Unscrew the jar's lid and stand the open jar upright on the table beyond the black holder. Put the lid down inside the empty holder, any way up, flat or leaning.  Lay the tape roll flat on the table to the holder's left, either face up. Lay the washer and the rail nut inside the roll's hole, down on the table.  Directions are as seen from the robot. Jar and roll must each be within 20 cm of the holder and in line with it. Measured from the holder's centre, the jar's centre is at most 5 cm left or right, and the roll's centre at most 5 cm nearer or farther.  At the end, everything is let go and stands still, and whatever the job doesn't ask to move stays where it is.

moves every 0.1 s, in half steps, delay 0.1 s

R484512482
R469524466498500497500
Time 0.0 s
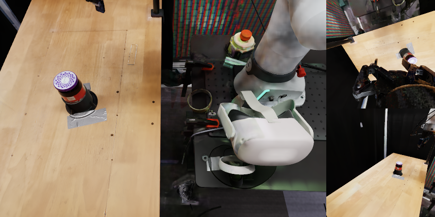C563 R466588371490599509470506405088e582482343

R453534448
R441540439495502496500
R433540438495502496500
R430540440494502495500
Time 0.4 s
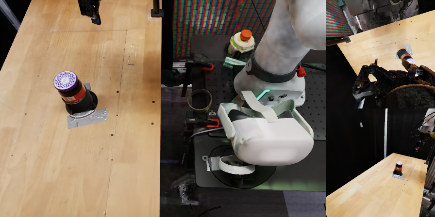C563 R462593364492599509472506404088e576482343

R428538441494504495500
R427538443494504495500
R428538441495504496500
R427538440495504496500
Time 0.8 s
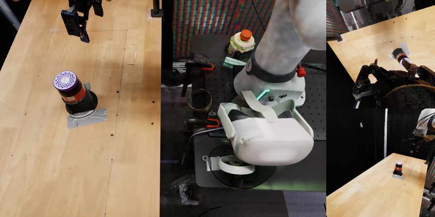C563 R454599356495600506472505404088e566483344

R429538439494504495500
R429538439492504496500
R429538439492504496500
R429538439494504495500
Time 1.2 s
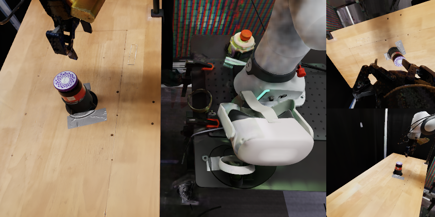C563 R446605347497600504473503404088e555485344

R430542440495504496500
R431546442495504496500
R440552450495504496500
R448552461496504498500
